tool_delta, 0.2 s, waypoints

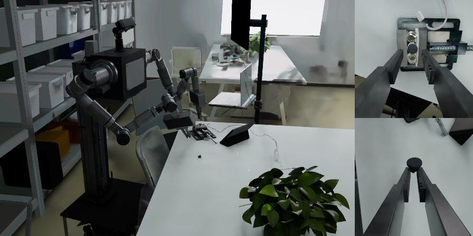R 60 773 1820, 38 84 39, 92 -28 -29, 9. L 144 768 2105, 14 99 0, 31 -5 -95, 26. Camera 870, 0 34 94, 100 0 0

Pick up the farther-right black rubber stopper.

R501501491496505525491 L499499501500500499499
